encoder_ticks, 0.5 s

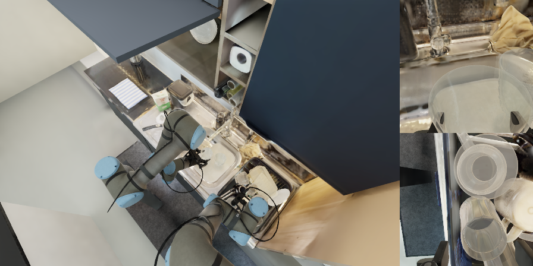R joints -83 -98 -144 -29 89 -80, 351 -356 178, 0 0 -100, 100 -6 0, 70. L joints -93 -170 -131 91 80 5, 487 55 68, 86 -23 -46, -26 -97 0, 70. Camera 114 -256 1300, 33 33 -88, 71 -70 0
1103,938,406,1718,3057,1137,70,990,113,560,3087,2964,2109,70

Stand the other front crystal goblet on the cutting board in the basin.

1097,858,402,1802,3057,1132,70,992,89,579,3092,2959,2105,29
